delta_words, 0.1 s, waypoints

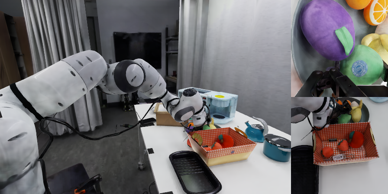R 355 457 817, 42 83 36, 72 -55 42, 64. Camera 508, -1 26 96, 100 4 0

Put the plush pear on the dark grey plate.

R right 11 down 12 away 8 tipaway 1 tipright 1 close 40
